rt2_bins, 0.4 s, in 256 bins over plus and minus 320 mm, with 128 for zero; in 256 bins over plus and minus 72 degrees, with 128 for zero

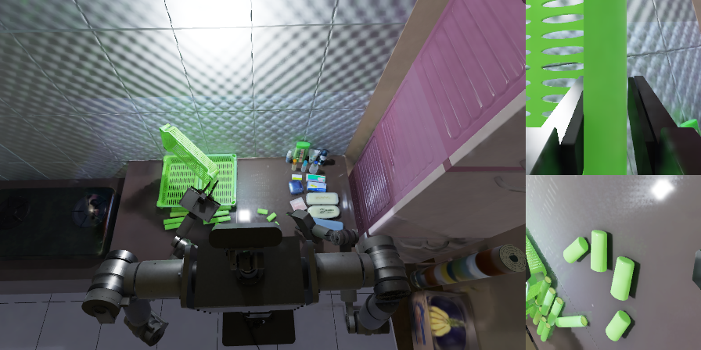R 307 -192 96, 50 45 -74, -56 -48 -67, 80. L 418 153 318, 72 -57 41, -50 -82 -26, 15. Camera -132 -33 1419, 46 -2 -89, -4 -100 0

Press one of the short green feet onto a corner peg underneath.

0 125 152 120 139 157 125 0 128 128 128 128 128 128 255
